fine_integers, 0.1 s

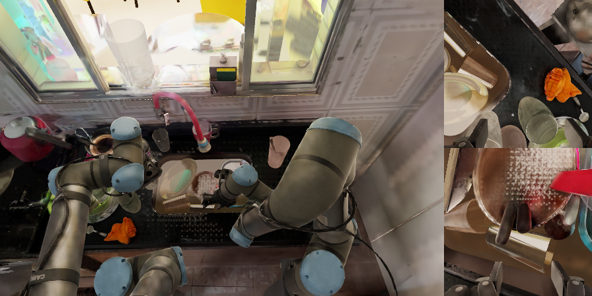R 299 32 99, 1 43 -90, 4 -90 -43, 59. L 292 270 316, -12 12 -98, -70 70 17, 88. Camera -115 -31 1179, 55 1 -84, -2 -100 -2
29899,3177,9891,-26939,-520,-227,5946,29182,27012,31629,11731,-28312,-2466,8758

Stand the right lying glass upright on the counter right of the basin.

29951,3486,9139,-26937,-508,-247,5885,29184,27014,31636,11730,-28310,-2469,8758
